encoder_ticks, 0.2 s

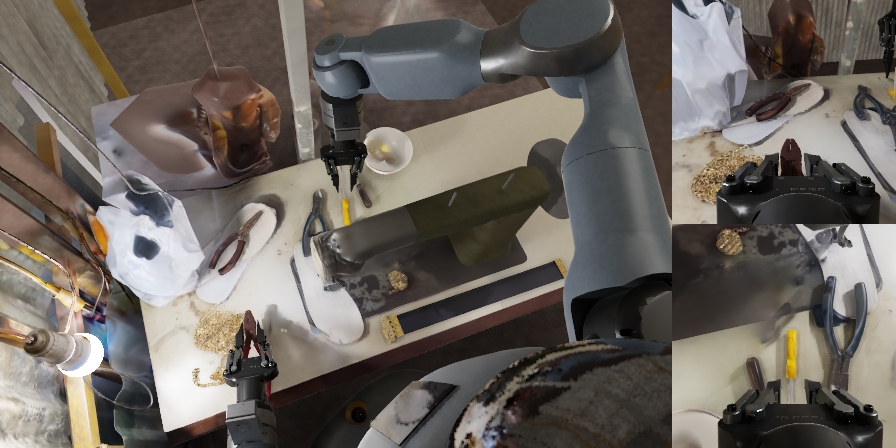R joints -145 -48 87 71 15 34 -66, 480 -268 45, -22 16 -96, 59 81 -1, 25. L joints 88 -60 -12 -123 -14 22 2, 383 64 45, 75 -47 -46, -53 -85 -1, 28. Camera 142 62 939, 30 -27 -92, -67 -74 0
393,1503,3039,2858,2224,2432,1297,25,3049,1361,1910,647,1888,2301,2073,28

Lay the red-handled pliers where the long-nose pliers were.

393,1503,3039,2858,2224,2432,1297,26,3030,1349,1945,684,1905,2289,2078,0
